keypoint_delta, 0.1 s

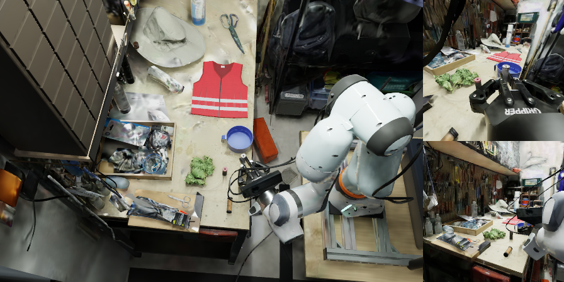R 120 1195 532, -41 20 89, 90 -4 43, 17. Camera 1265, 0 89 46, 100 0 0

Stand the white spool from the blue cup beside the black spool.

R486528491512491507482494493
